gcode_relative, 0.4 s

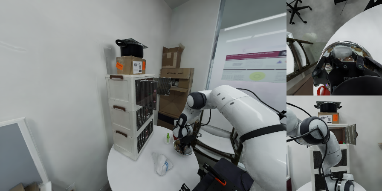R 428 -295 55, -37 -11 -92, 12 98 -16, 73. Camera 71 404 831, 84 -48 -26, -50 -87 -2

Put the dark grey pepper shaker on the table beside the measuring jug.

G91 G1 X8.6 Y1.4 Z58.5 A0.0 B0.0 C0.0 S33.1
